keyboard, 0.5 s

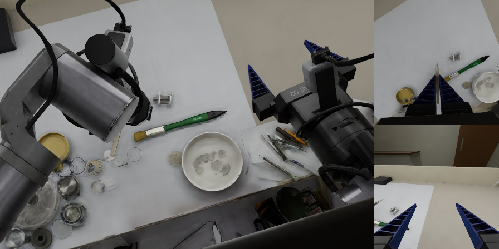R 152 765 360, -41 27 87, 91 0 43, 103. L -111 830 292, 6 95 30, 98 -1 -19, 10. Camera 884, 0 95 30, 100 0 0

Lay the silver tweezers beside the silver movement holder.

L> a15 f32 w33 q8 x4
